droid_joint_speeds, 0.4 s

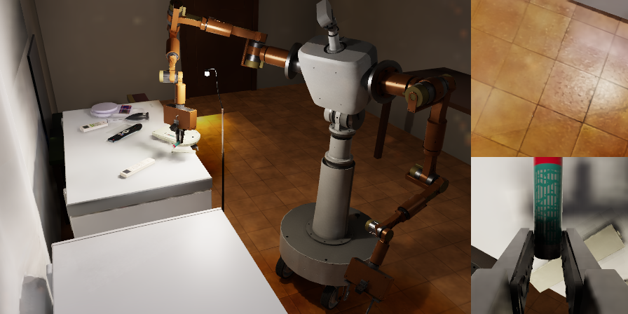R joints 41 34 -37 -98 97 57 43, 641 -436 88, 11 3 -99, 20 -98 0, 13. L joints 73 98 -93 -81 9 44 -17, 527 457 -315, 49 -1 -87, 0 -100 1, 84. Base. Head -53 46. Camera 1601 942 850, -61 -65 -45, -73 69 0

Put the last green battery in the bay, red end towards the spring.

[0.16, -0.21, -0.18, -0.19, -0.05, 0.15, 1.92, 1.00, 0.00, 0.00, 0.00, 0.00, 0.00, 0.00, 0.00, 0.00, 0.000, 0.000, 0.000, 0.00, 0.00]
